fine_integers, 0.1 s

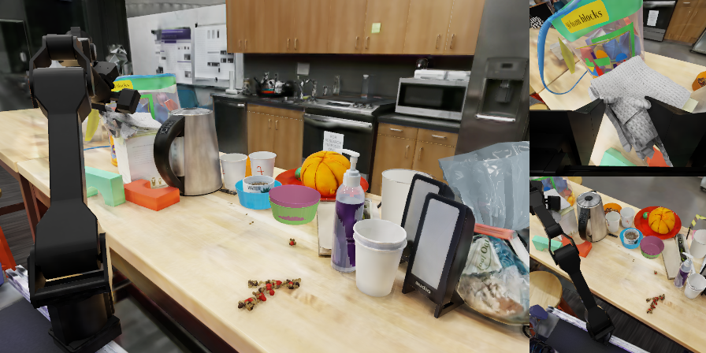R 393 489 215, 67 43 -61, 43 -89 -14, 53. Camera -166 -405 357, 78 54 -33, 57 -82 0
39314,48900,21546,-25166,-4899,-11677,5306

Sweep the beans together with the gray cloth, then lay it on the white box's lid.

39738,48840,20877,-25372,-4987,-11867,4676
